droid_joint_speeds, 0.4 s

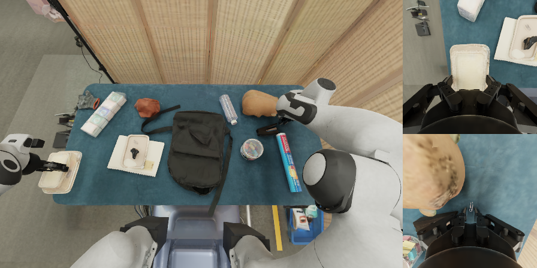R joints -16 42 -1 -97 1 138 -73, 642 -446 25, -1 1 -100, 18 -98 -1, 18. L joints 50 -10 0 -149 2 140 -1, 275 585 170, -1 3 -100, 7 -100 -3, 85. Camera 224 -11 835, 36 2 -93, 8 -100 1

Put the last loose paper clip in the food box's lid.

[0.00, 0.04, 0.00, 0.02, 0.00, 0.02, 0.00, 0.79, 0.00, 0.00, 0.00, 0.00, 0.00, 0.00, 0.00, 0.00]
